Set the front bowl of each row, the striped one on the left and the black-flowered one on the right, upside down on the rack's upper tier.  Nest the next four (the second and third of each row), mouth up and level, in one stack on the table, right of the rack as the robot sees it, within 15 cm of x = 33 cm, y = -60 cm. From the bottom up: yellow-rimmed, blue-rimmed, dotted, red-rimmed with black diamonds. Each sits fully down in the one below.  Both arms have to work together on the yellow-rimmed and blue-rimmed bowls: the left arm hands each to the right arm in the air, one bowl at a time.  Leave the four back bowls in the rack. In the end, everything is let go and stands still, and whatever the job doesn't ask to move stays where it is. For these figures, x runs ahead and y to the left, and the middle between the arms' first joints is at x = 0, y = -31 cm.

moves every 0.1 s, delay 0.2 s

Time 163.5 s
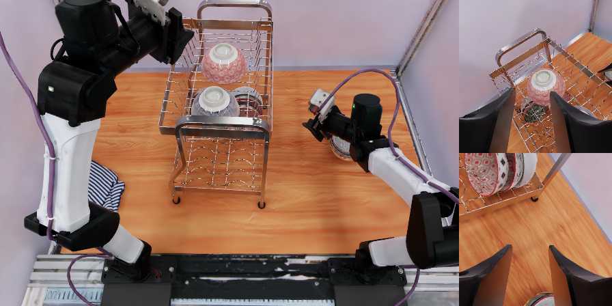C560 R547695396434533568554458573041 L476601381558512580577521441043

R472510509511492490500
R466507510513491489500
R464502513515491489500
R470498514514493491500
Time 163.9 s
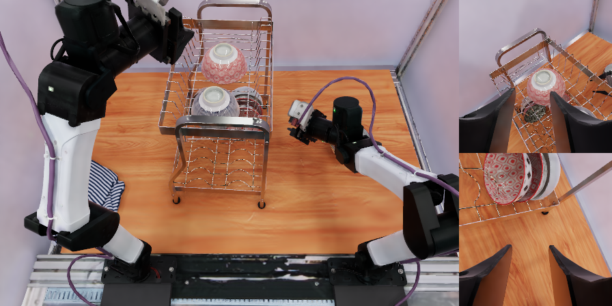C560 R538698396430535562541449576041 L476601381558512580577521441043

R465500513514492491500
R464501514514492491500
R471501513512494492500
R465502514513492492500
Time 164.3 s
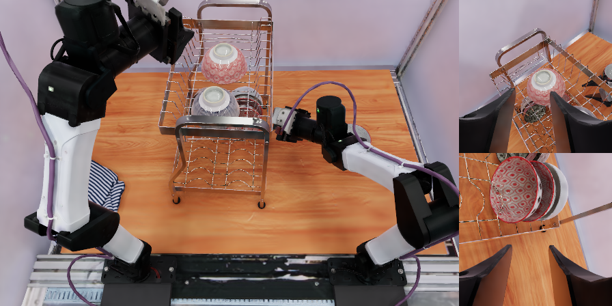C560 R527699398425535557526436573041 L476601381558512580577521441043

R465502515513492491500
R471502515511495493500
R468505517511495493500
R471509519511496494500
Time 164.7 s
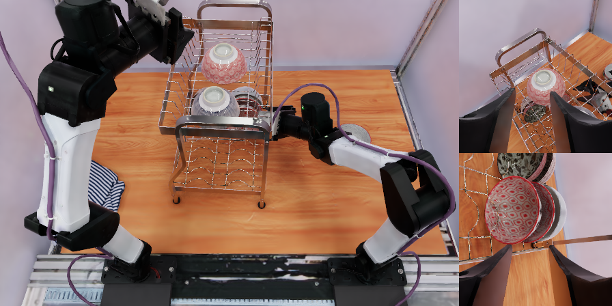C560 R517699401422534553513427567041 L476601381558512580577521441043

R476508520509497495500
R478511520508499498500
R482510518506500499500
R482508519506501501500
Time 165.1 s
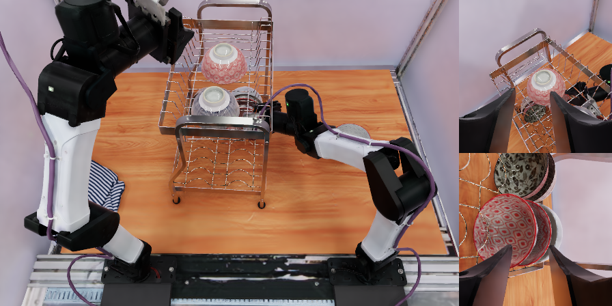C560 R509700405421535550505422562041 L476601381558512580577521441043

R483508518505501501500
R487506513504502501500
R489505511504502501500
R490505509504502501500
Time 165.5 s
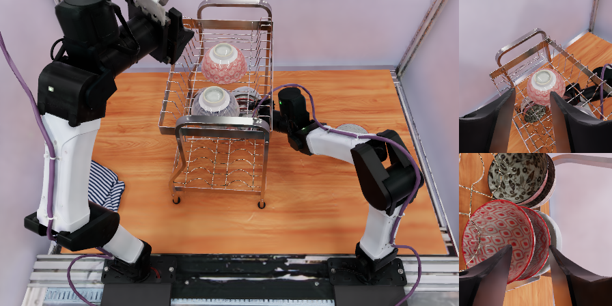C560 R505703410420533550504419559041 L476601381558512580577521441043

R489506510504502501500
R489508510503502501500
R489508510503502501500
R489507509503502501500
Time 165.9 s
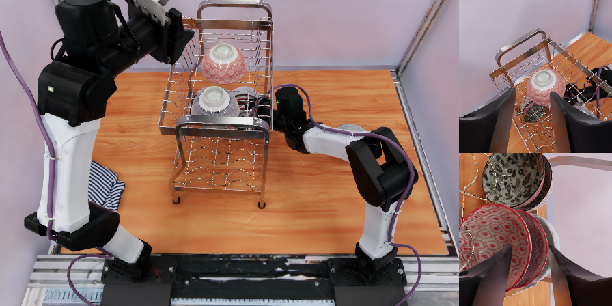C560 R503703412420531551504418557041 L476601381558512580577521441043

R491505507502502501500
R493505505
R494504504
R495505503
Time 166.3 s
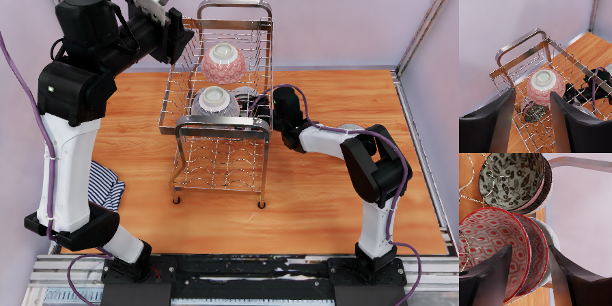C560 R502704414420530551505417556041 L476601381558512580577521441043

R495506503
R495506502
R496506502
R497503501
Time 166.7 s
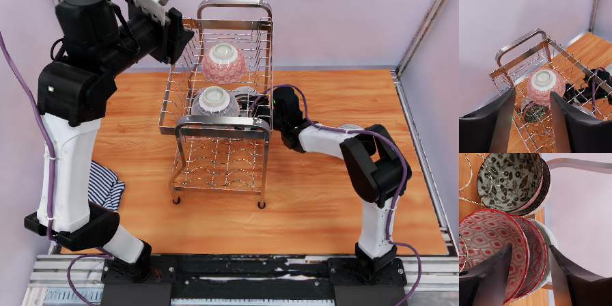C560 R501704414420530552505417555041 L476601381558512580577521441043

hold
R501498501
hold
hold
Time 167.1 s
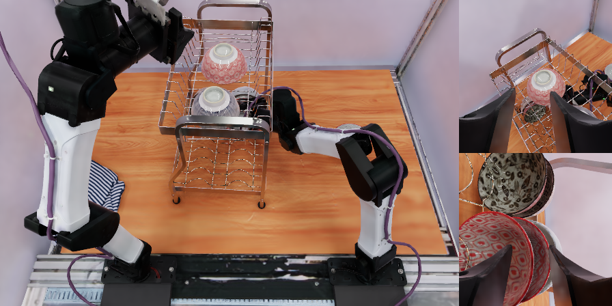C560 R500705414420530553505417555041 L476601381558512580577521441043

hold
hold
R501501499500500500491
R502501499500500500491
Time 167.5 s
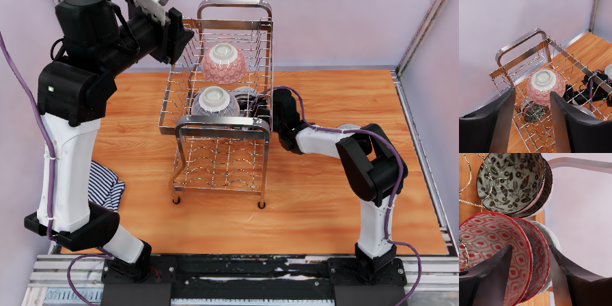C560 R500705414420529553506417555041 L476601381558512580577521441043

R502501500500500500461
R502501499500500500467
R502501499500500500480
R501501499500500500494
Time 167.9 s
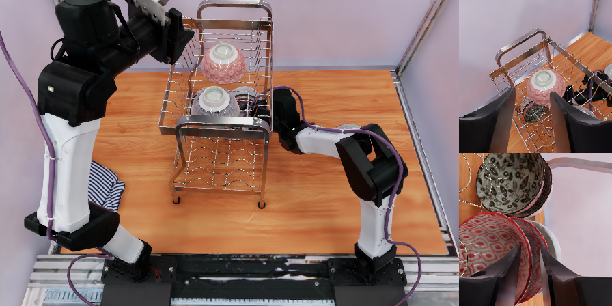C560 R500705414420529553506417555013 L476601381558512580577521441043

R502501499500500500494
R501501499500500500494
R501499498505500499494
R500496497509500499494
R500494497515500498494
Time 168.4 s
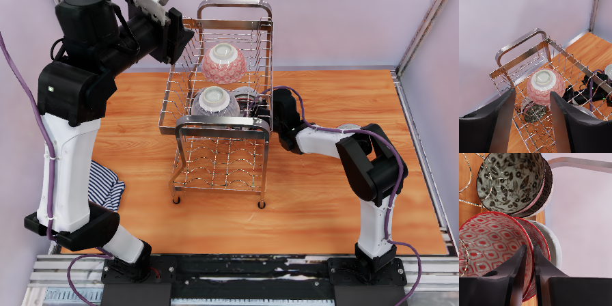C560 R500705414420529553506417555007 L476601381558512580577521441043

R500491498519501497494
R499489498522501497494
R499487499524502496494
R499488497525502496494
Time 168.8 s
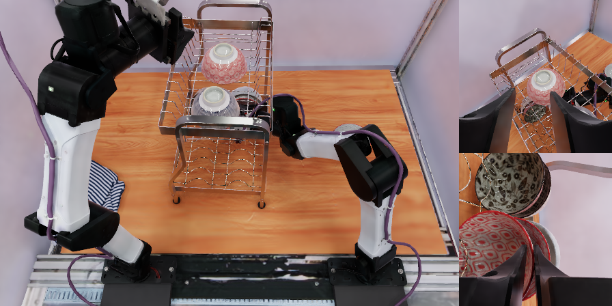C560 R500705413420524555506412548007 L476601381558512580577521441043

R498490495526502496494
R498492493526502496494
R498492492526502496494
R497493489525502495494
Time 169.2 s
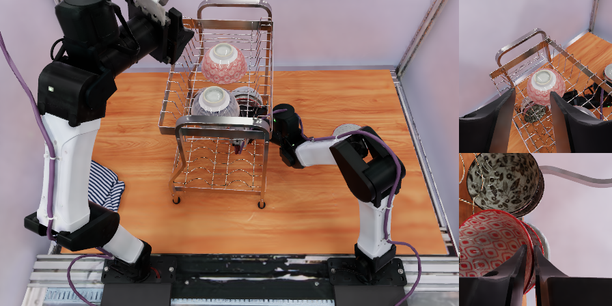C560 R500703411420516559504405531006 L476601381558512580577521441043

R497493488524501495494
R496492487523501494494
R495491486522500494494
R495490486521500495494
